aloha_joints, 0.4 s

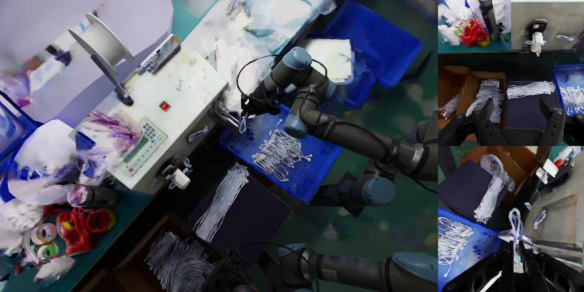R joints -77 -100 -90 -62 115 -103, 616 -141 231, 18 50 -85, 82 40 41, 14. L joints -45 -54 -111 -85 72 40, 375 330 327, 49 0 -87, 1 -100 1, 87. Camera 477 189 1147, 14 -18 -97, -77 -64 0
[-0.789, -0.936, -1.935, -1.477, 1.248, 0.700, 0.99, -1.339, -1.739, -1.577, -1.076, 2.013, -1.806, 0.16]

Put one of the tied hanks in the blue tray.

[-0.789, -0.936, -1.935, -1.477, 1.248, 0.700, 0.99, -1.332, -1.687, -1.628, -1.064, 2.002, -1.760, 0.00]
